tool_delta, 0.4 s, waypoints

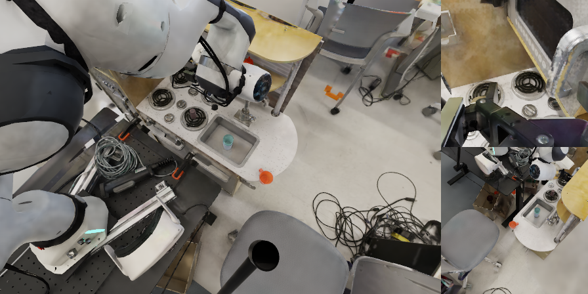R -82 566 552, -54 47 70, 79 0 61, 88. Camera 888, 0 92 38, 100 0 0

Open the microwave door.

R505502507500500500499
